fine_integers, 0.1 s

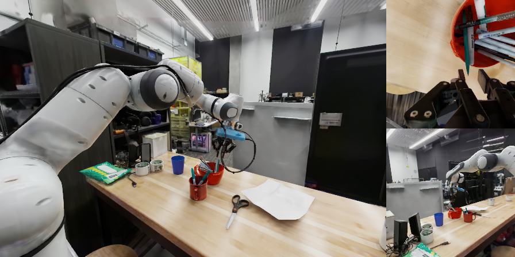R 735 -82 129, -1 22 -97, -43 88 20, 28. Camera -35 -407 447, 82 54 -19, 55 -84 -1
73541,-8238,12930,-6879,30040,3412,2836

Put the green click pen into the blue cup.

73681,-7773,11535,-6770,29850,3375,2762
